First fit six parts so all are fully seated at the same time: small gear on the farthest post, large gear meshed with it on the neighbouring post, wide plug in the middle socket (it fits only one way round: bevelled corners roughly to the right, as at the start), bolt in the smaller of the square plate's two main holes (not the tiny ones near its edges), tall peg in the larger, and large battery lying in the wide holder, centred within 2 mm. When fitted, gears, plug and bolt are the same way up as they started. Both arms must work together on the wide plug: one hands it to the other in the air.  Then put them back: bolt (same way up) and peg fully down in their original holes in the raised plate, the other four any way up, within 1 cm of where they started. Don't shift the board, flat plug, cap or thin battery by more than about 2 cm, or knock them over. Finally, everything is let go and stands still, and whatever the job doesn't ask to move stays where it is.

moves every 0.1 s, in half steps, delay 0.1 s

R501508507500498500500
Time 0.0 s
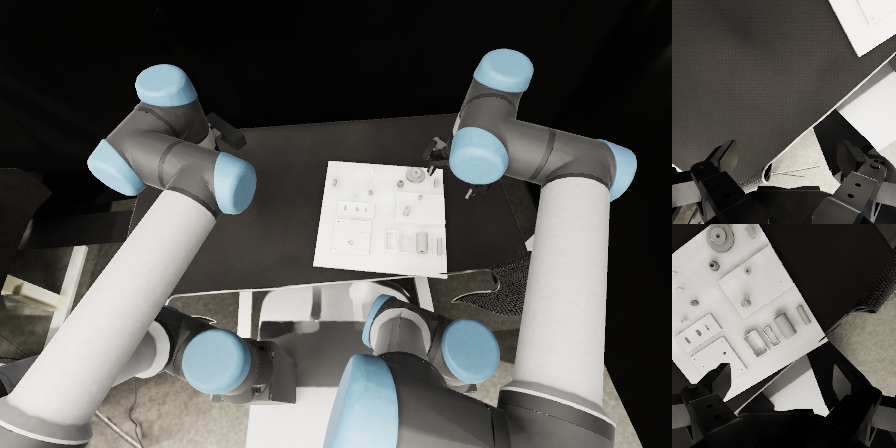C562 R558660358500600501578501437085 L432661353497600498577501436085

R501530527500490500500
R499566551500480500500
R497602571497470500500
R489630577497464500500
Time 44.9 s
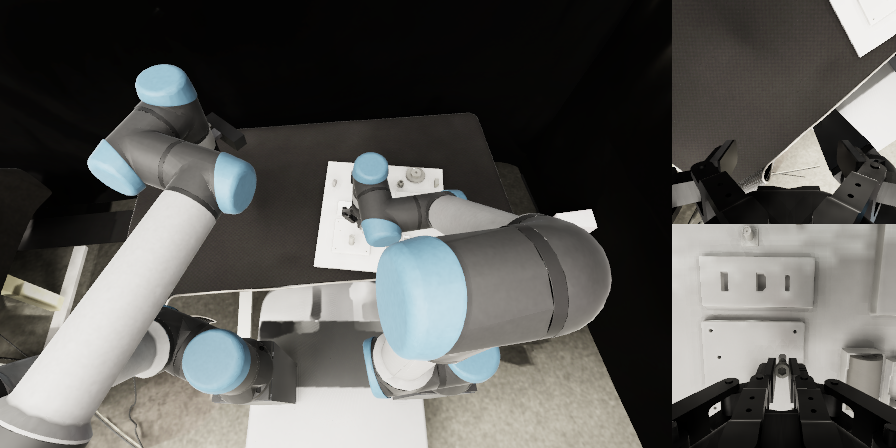C562 R515723367501600507600500491011 L432661353497600498577501436085

R500506497
R499504496
R500504497
R500502497
R500502497
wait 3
R502504499
R502506499
R500506500
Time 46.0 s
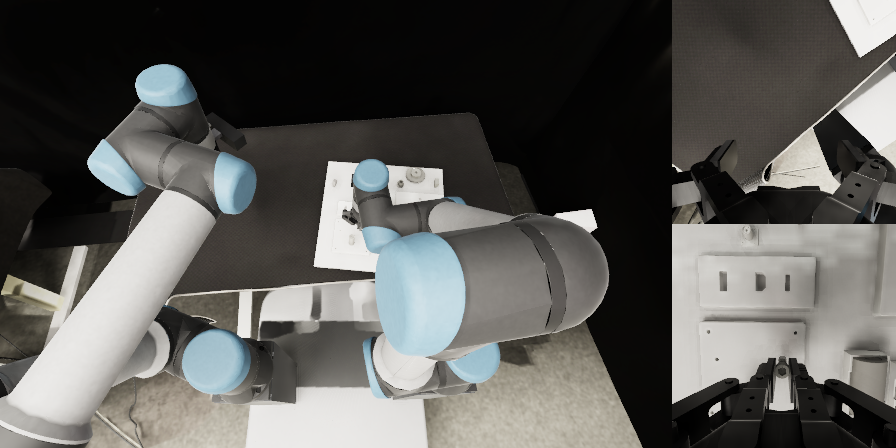C562 R515725367500600510600501491011 L432661353497600498577501436085

R500506500
R500506500
R500506500
R500504500
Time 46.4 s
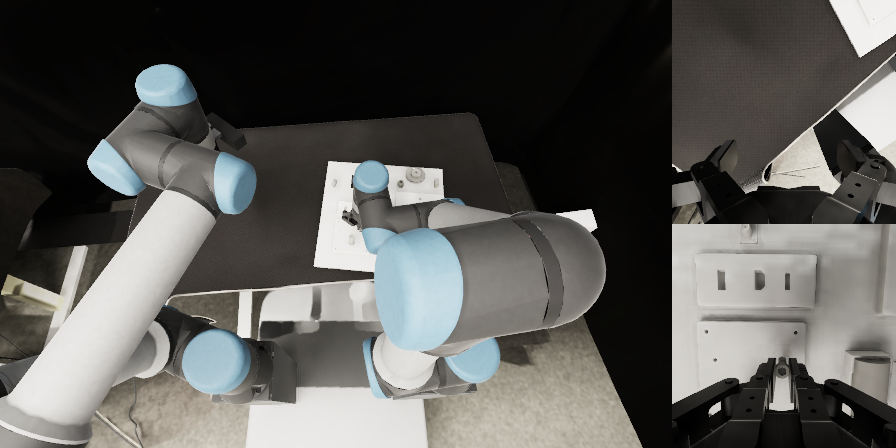C562 R515726367500600510600501491011 L432661353497600498577501436085

R502504499
R502504499
R500504500
R500504500
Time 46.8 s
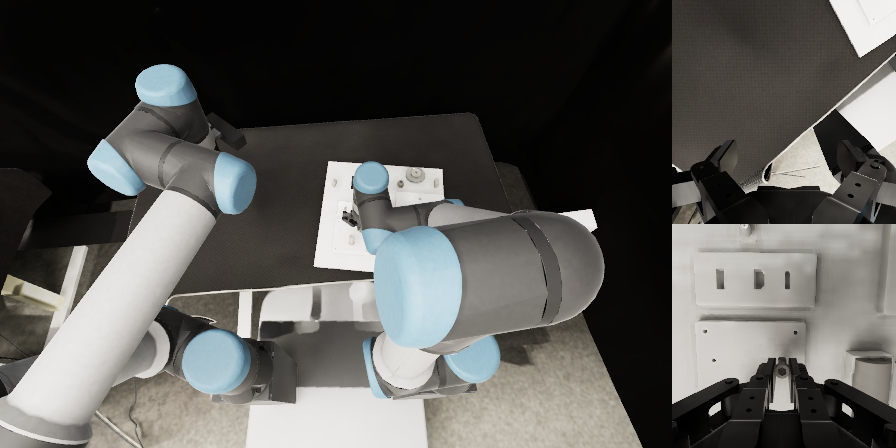C562 R515727366500600510600501491011 L432661353497600498577501436085

R500504500
R500504500
R500506500
R502506499
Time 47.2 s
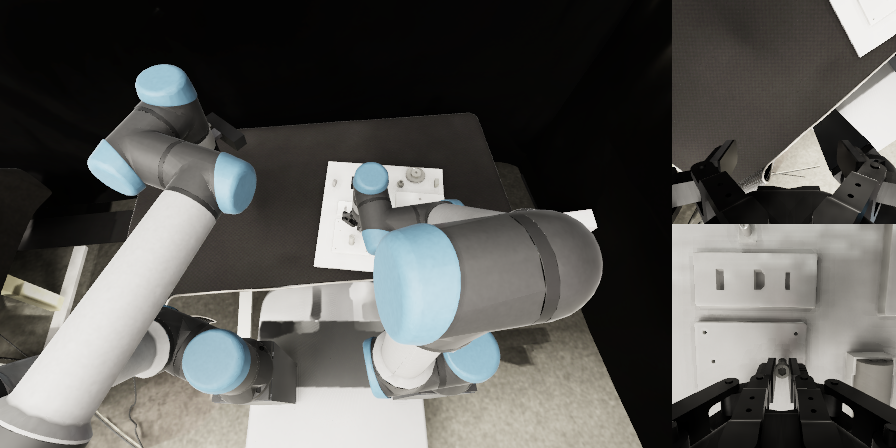C562 R515727367500600510600501491011 L432661353497600498577501436085

hold
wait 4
R500504500
hold
hold
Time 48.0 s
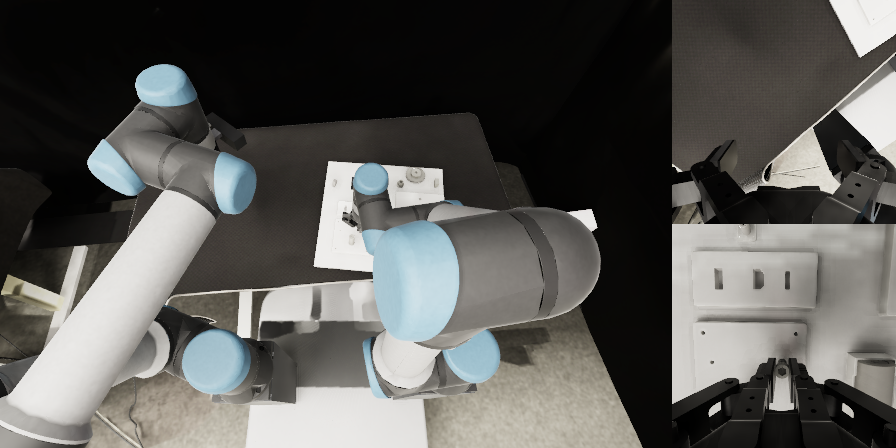C562 R515728367500600510600501491011 L432661353497600498577501436085

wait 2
R500502500
R500504500
R500506500
R499506498
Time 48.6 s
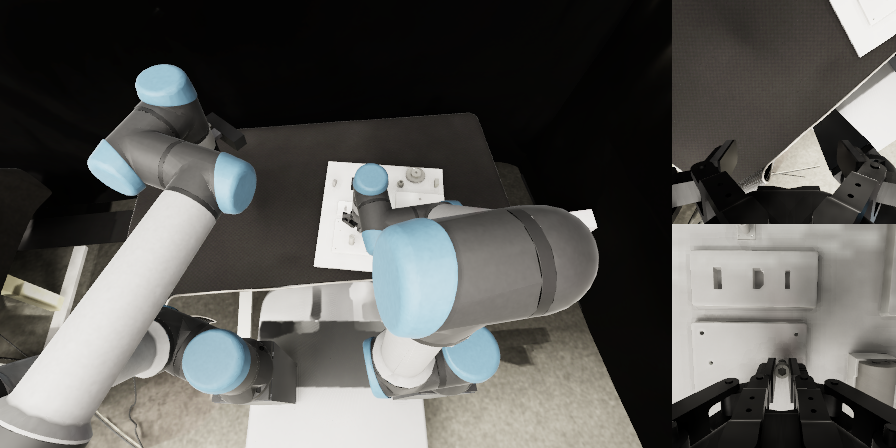C562 R515729367500600510600501491011 L432661353497600498577501436085

R499504498
hold
hold
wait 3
R500500500499500498514
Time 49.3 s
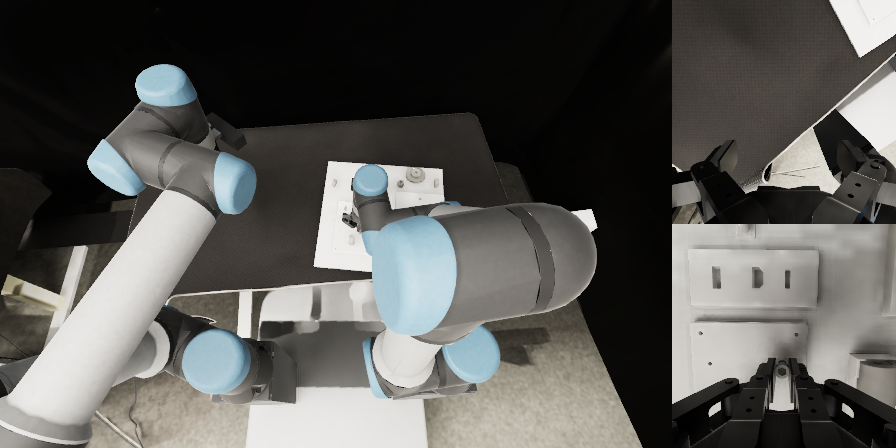C562 R515729367500600510600501491011 L432661353497600498577501436085

R500500500499500498511
R500500500500500500511
hold
R500486503502500499505
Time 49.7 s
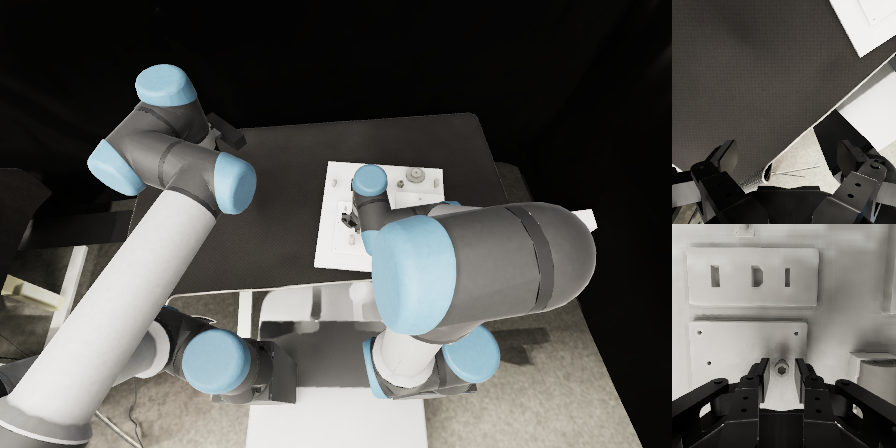C562 R515729366501600509600500491023 L432661353497600498577501436085

R500474503502500499505
R500464503500500500505
R500470503
R499480506
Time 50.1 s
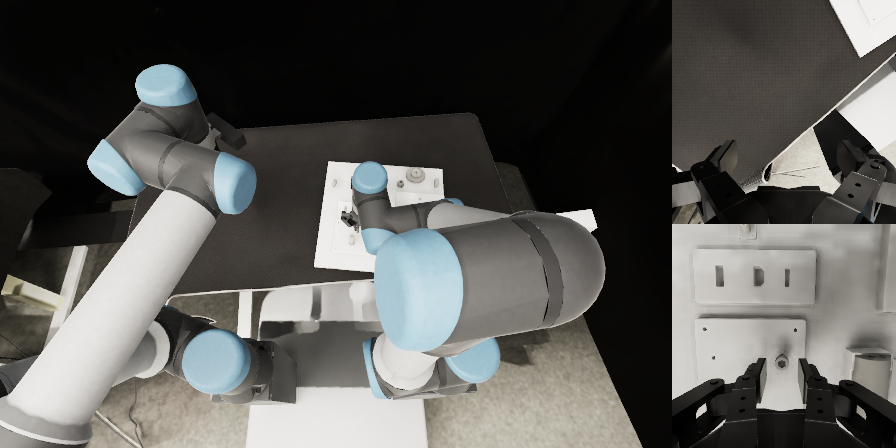C562 R515726366501600509600500491028 L432661353497600498577501436085

R499490506
R501494507
R499494506
R499494506
R499494506
R501496504
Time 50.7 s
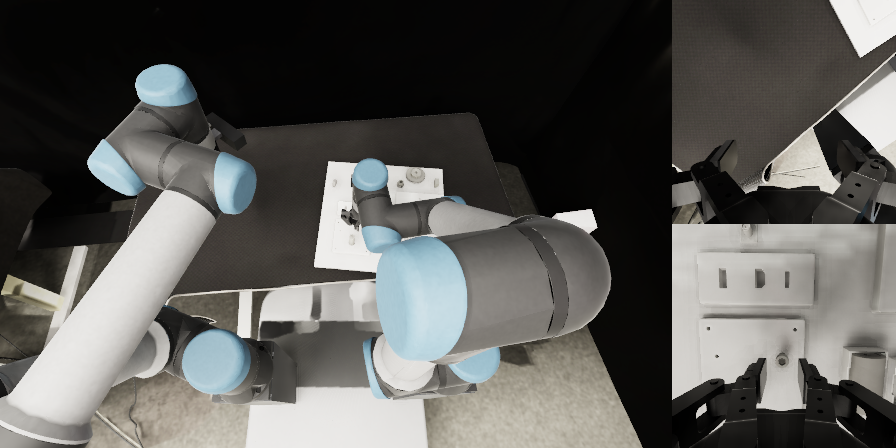C562 R515724366501600509600500491028 L432661353497600498577501436085

R500498503
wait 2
R510498523
R535496577497500500500
R575498645492500499500
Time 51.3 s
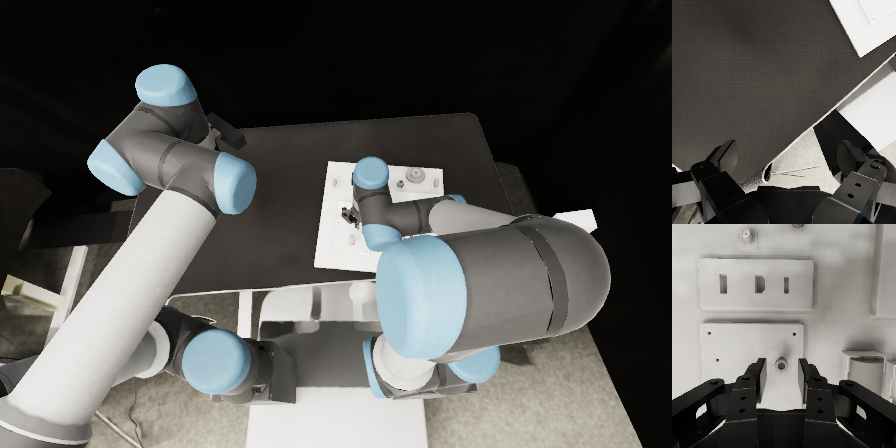C562 R517723371501600509600500491028 L432661353497600498577501436085

R615504689487500500500
R640512692487500500500
R641518661488500501500
R604518604491500502500
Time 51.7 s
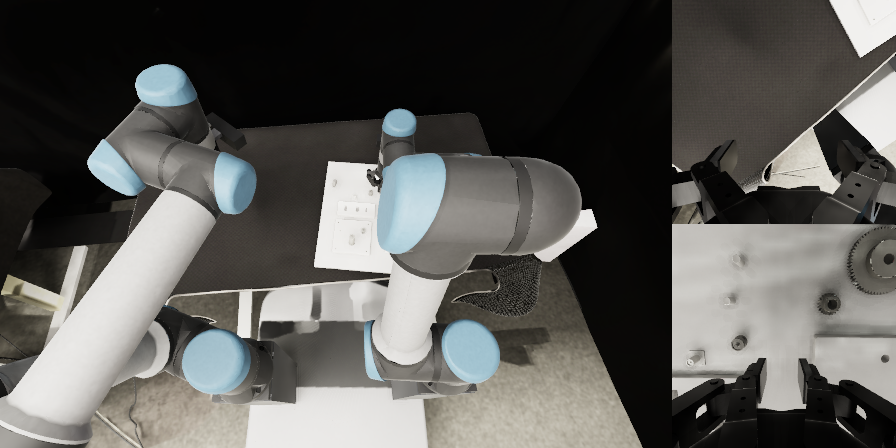C562 R536724401501600503600499491028 L432661353497600498577501436085

R550512545
R512508509
R500506497
R500506497
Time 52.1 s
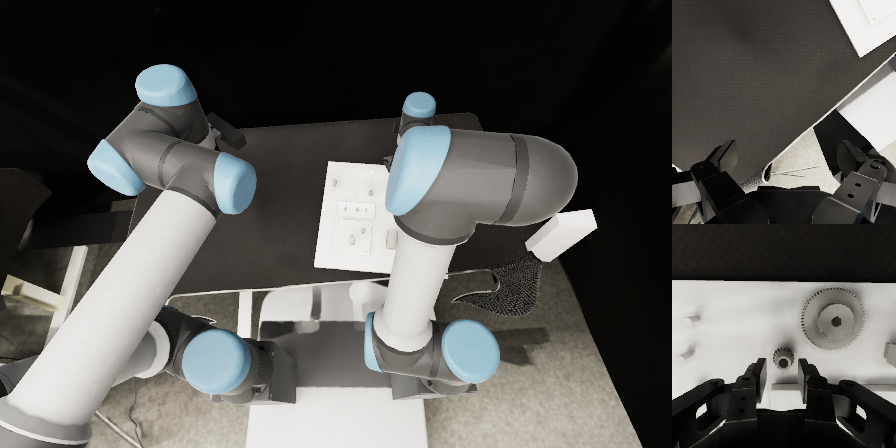C562 R546725411500600500600500491028 L432661353497600498577501436085

R500504497
R500504497
R500504497
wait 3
R500510500
R500526500
R502532499
R502520499
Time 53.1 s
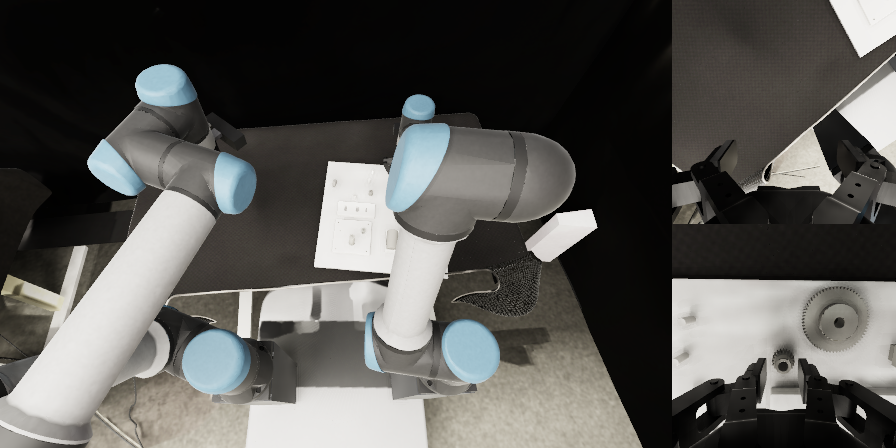C562 R546729411500600500600500491028 L432661353497600498577501436085

R500506500
hold
hold
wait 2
R500498500500500500472
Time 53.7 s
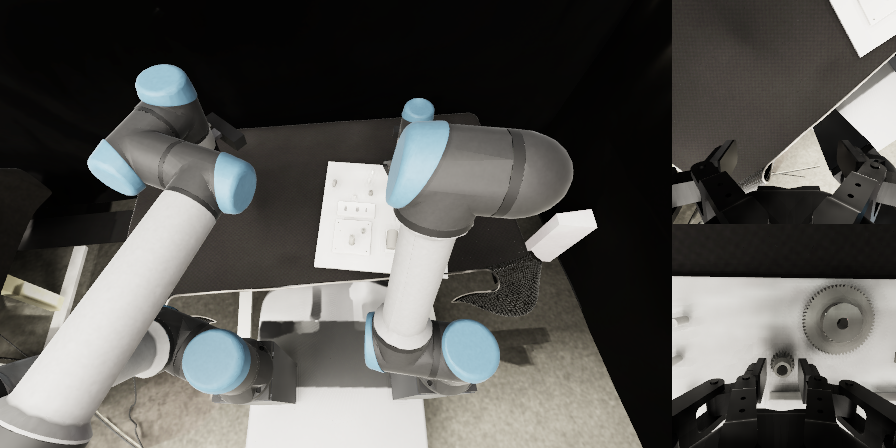C562 R546730410500600500600500491028 L432661353497600498577501436085

R500498500500500500472
R500498500500500500473
R501498502502500499486
R501498502502500499485
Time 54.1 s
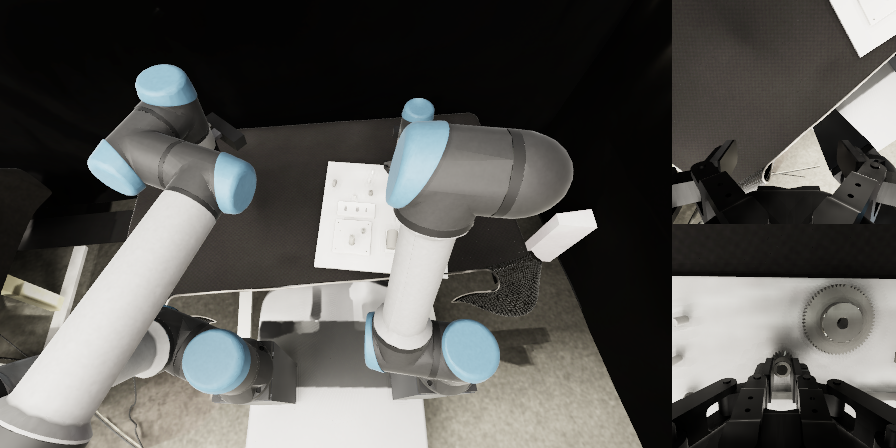C562 R546730410500600500600500491014 L432661353497600498577501436085

R500498500500500500485
R497494500
R498490501
R500484503
